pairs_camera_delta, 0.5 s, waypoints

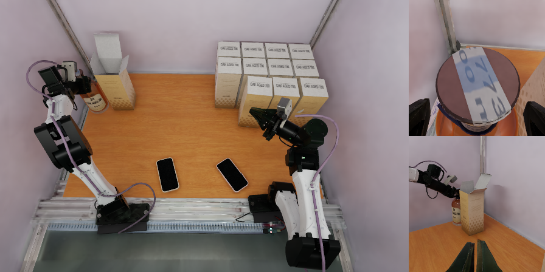R 161 -78 716, -84 -52 16, 53 -73 43, 3. L -538 -242 966, -6 -52 85, 100 -4 5, 70. Camera 945, 2 -49 -87

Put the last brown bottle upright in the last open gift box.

R: position x=-1 y=+0 z=+0 rotation rx=+0.1 ry=+0.0 rz=+0.7 grip=-1 | L: position x=-2 y=-10 z=+23 rotation rx=-0.3 ry=+0.3 rz=-0.7
